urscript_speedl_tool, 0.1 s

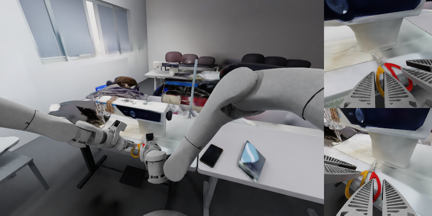R -78 542 556, -19 56 81, 97 -1 23, 24. L -164 543 582, 39 71 59, 84 0 -55, 24. Base. Camera 581, 0 46 89, 100 0 0

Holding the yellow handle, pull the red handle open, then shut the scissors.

speedl(in_tool([0.068, -0.011, -0.103, 0.06, 0.05, 0.01]), a=5) # right
rq_move(179) # right
speedl(in_tool([0.036, -0.004, -0.109, 0.00, 0.00, 0.00]), a=5) # left
rq_move(179) # left
set_base([0.000, 0.000, 0.00])
